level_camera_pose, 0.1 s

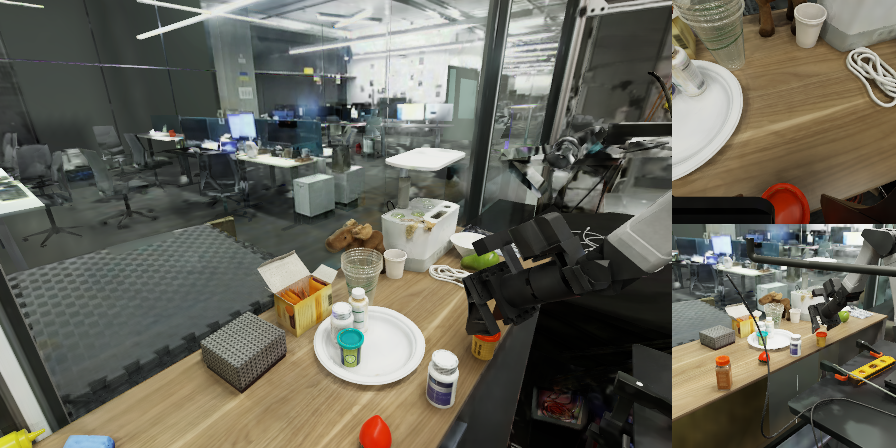R 269 403 501, -38 66 65, 86 0 51, 74. Camera 472, -1 36 93, 100 2 0
R567601375462566565586500551074

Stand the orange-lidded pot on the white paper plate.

R568606375463568563586500551074
